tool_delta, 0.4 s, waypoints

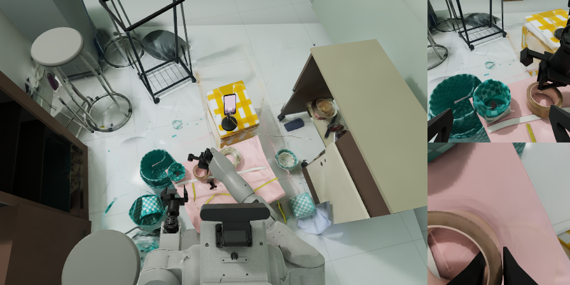R -89 1471 505, -30 95 5, 15 0 99, 17. L -210 1268 312, -2 36 93, 100 3 1, 89. Camera 1511, -1 91 41, 100 1 0

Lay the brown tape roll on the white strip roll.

R520498443499500500483 L500500500500501500501
